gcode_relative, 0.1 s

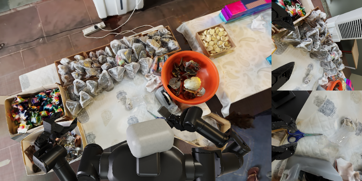R 271 -129 58, 25 29 -93, 78 -63 1, 37. L 265 446 239, 76 -28 -59, -36 -93 -2, 92. Camera 65 37 1381, 30 1 -96, 1 -100 -1

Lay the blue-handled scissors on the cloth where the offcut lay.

T1 G91 G1 X3.1 Y2.7 Z0.0 A0.2 B-0.2 C0.1 S35.6
